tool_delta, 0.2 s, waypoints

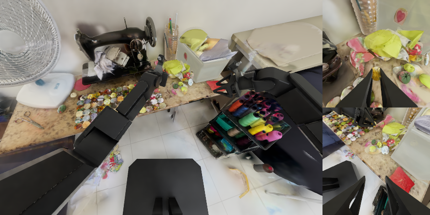R 264 400 339, -64 69 35, 48 0 87, 48. L 7 445 465, 34 56 75, 91 1 -41, 16. Base. Camera 500, 0 87 50, 100 0 0

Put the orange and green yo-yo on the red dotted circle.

R500500500500500500501 L487473487503500498484 B500500500
